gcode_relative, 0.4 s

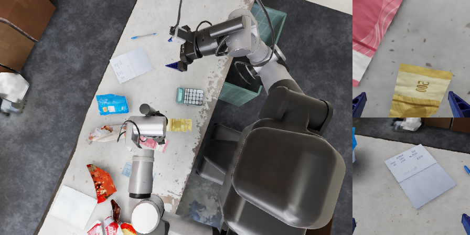R 436 -310 233, 78 24 -58, 29 -96 0, 103. L 364 -25 47, -5 -3 -100, 53 -85 0, 83. Camera 285 -13 921, 4 -10 -99, -93 -37 0

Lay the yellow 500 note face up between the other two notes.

T2 G91 G1 X1.9 Y-11.3 Z-7.8 A-0.5 B0.9 C-7.1 S83.5
